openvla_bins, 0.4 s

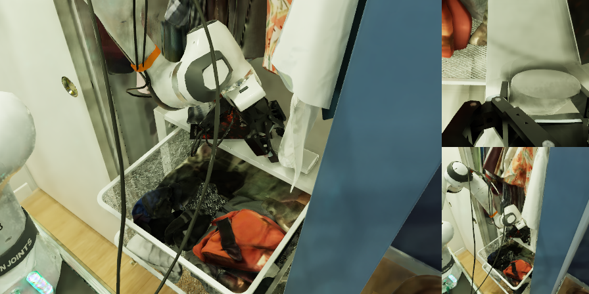R 144 6 906, 54 73 41, 45 -67 59, 70. Camera 653, 0 -71 -70

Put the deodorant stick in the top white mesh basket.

124 129 124 128 128 128 86
